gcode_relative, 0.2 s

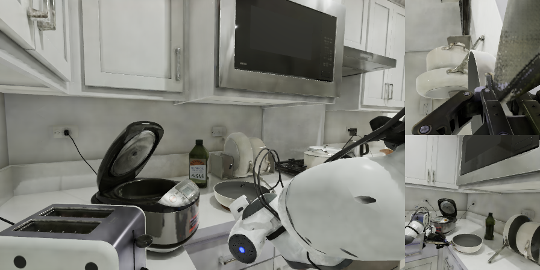R 440 -59 52, 46 -88 -11, -3 11 -99, 13. Camera -15 572 392, 80 -59 -8, -59 -81 1

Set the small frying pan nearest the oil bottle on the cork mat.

G91 G1 X1.1 Y1.4 Z-0.8 A0.0 B0.0 C0.0 S52.0
